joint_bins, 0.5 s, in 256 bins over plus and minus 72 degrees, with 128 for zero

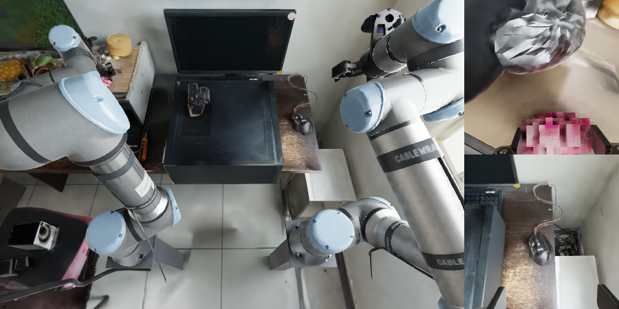R joints -72 -54 -111 -77 81 16, 379 -382 431, 49 -1 -87, -1 -100 1, 88. L joints -61 -99 -109 -37 88 3, 606 494 208, 38 17 -91, 43 -90 1, 68. Camera -143 -40 926, 49 0 -87, -1 -100 0

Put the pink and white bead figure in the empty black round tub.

128 128 128 128 128 128 255 142 142 127 115 120 146 82
